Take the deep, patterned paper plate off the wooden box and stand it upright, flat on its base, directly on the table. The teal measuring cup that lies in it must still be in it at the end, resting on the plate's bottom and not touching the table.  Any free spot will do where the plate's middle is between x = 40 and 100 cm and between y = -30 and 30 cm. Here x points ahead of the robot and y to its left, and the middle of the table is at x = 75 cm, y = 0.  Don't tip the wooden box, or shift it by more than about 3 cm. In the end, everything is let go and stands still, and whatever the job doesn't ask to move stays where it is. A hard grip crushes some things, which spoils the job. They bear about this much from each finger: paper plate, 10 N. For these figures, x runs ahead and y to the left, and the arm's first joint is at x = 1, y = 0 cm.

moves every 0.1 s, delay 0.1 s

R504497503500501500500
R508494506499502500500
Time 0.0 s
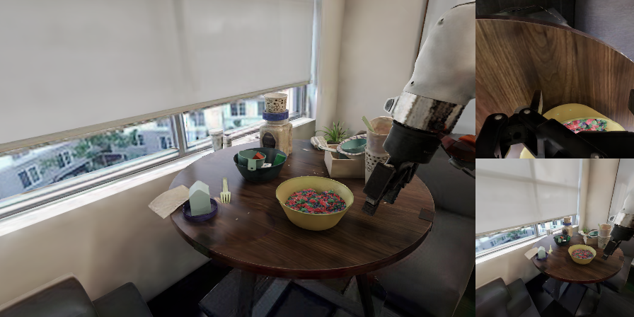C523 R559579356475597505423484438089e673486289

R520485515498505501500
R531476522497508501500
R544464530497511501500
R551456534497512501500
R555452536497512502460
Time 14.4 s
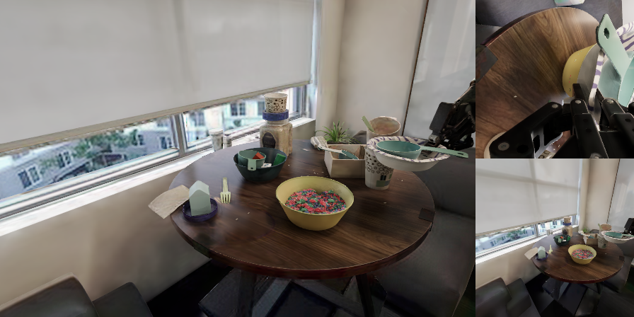C523 R594562379425564481438423486013e679489281

R496567502501497500500
R497565503501497499500
R498559502
R498553501
R499543500
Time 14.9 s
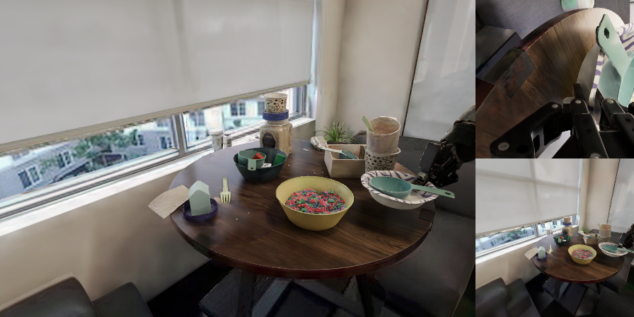C523 R593585379426563477439422484013e675485294

R500535500
R501525499
R501518499
R501512498
R501508498
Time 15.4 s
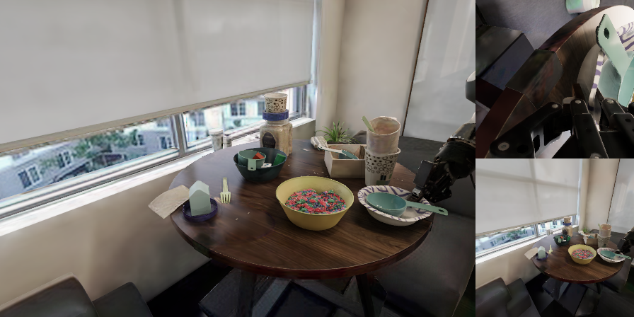C523 R593593380426563477439423484013e671484300

R501506497
R501506497
R501506497
R500505497
R500503497
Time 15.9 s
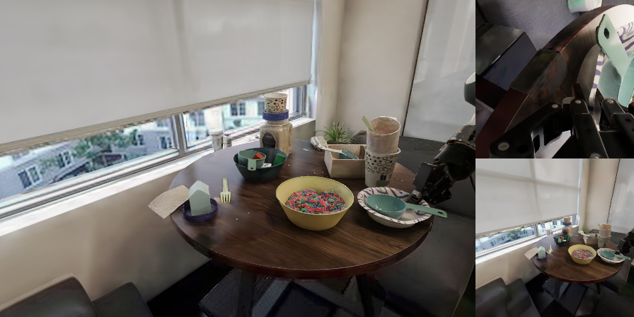C523 R593595380427564477438423483013e671484301

R500500498
R501498499
R501498499
R501498499
hold
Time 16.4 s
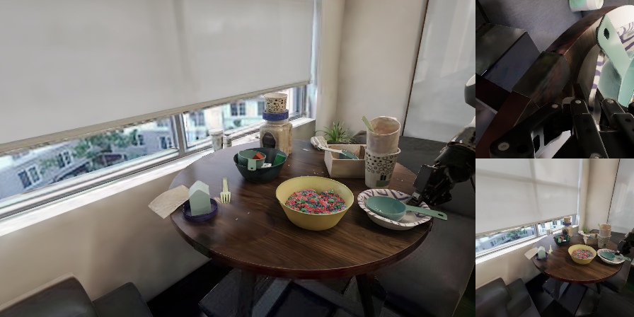C523 R593595379427564478438423483013e672484300

hold
hold
hold
hold
hold
R499499500500499500509
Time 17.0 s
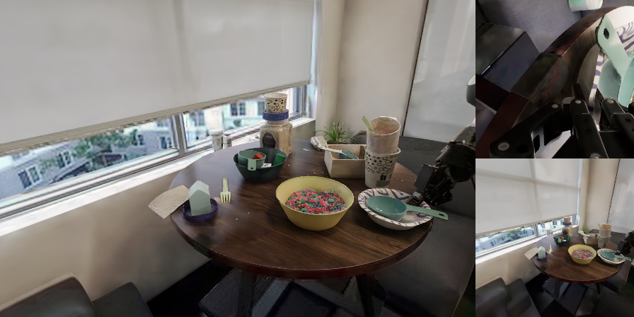C523 R593595379426564478438423483013e672485300

R498498500500499500509
R499497500500499500507
R500497500
R502495501
R505494501
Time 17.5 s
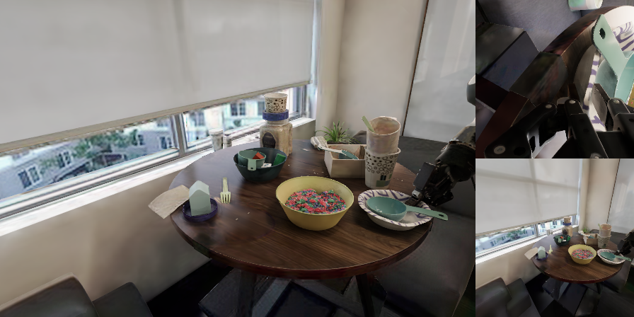C523 R593594379426564478439423482022e673485299

R511489503
R517485504
R522479505
R525474506
R524466506498499499540
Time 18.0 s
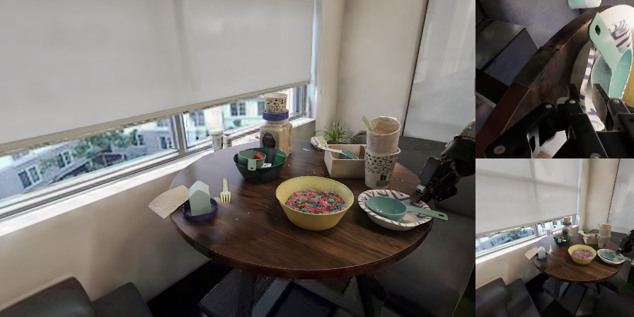C523 R597590381426563479439423481022e675485296

R522460505497500499540
R520455503497499498540
R519453502497499498540
R516461501498499497540
R513470501498499497535
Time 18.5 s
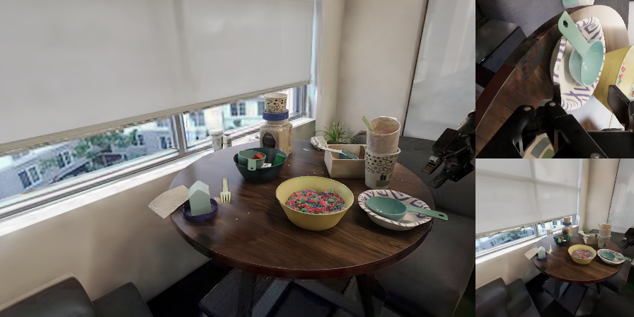C523 R603575383425562480440422481063e678487289

R510483499497499497526
R508493499497499497517
R507498499497499497507
R507500499497499497500
R507500499497499497500
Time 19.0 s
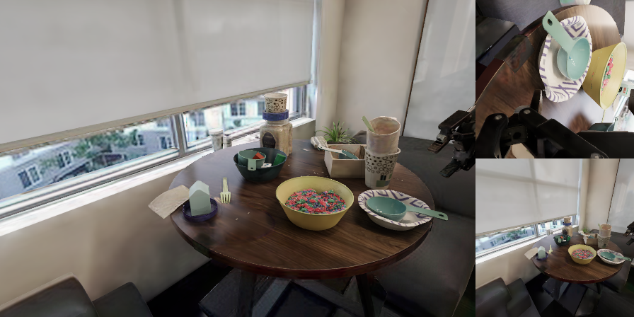C523 R604570383424562480441422481089e680488286

R507500499497499497500
R506500500497499497500
R503500501498499498500
R501501502
R499502502
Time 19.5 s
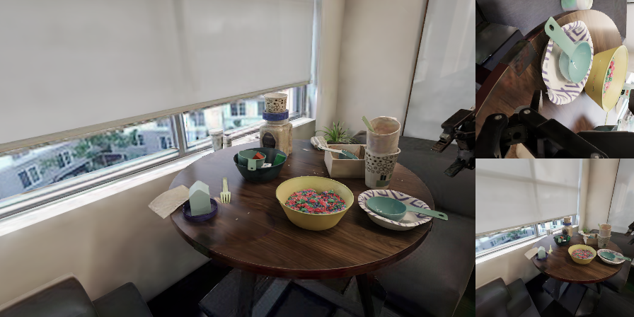C523 R605570382426563478439423482089e679488287

R499503502
R499502501
hold
hold
hold
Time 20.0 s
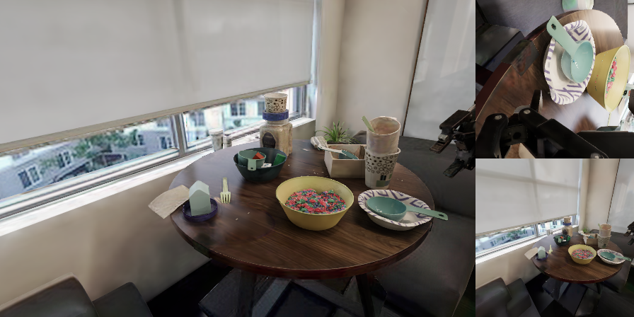C523 R605571383426564477439423483089e679487288

hold
hold
hold
hold
hold
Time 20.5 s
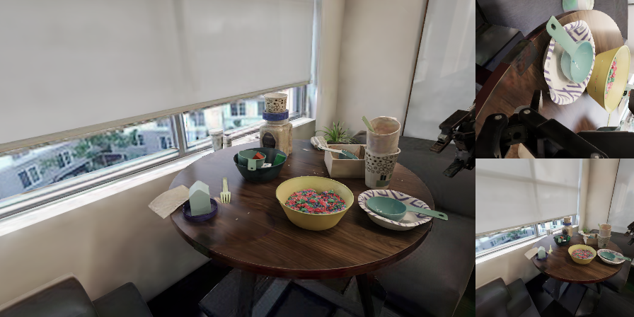C523 R605571383427564477438423483089e678487288

hold
hold
hold
hold
hold
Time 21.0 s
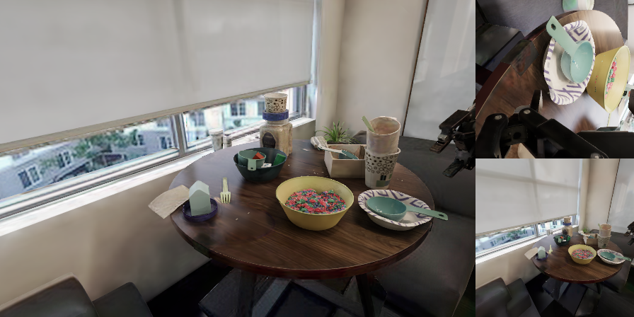C523 R605571383427564477439423483089e678487288

hold
hold
hold
hold
hold
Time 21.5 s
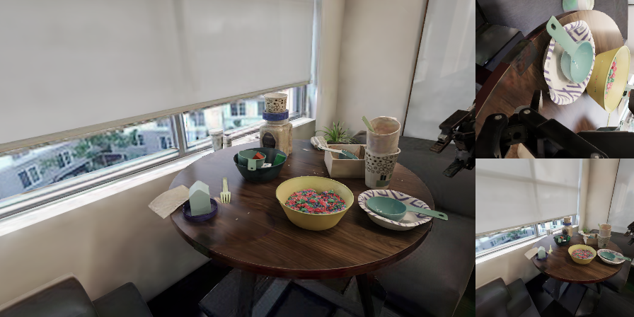C523 R605571383427564477439423482089e678487288

done
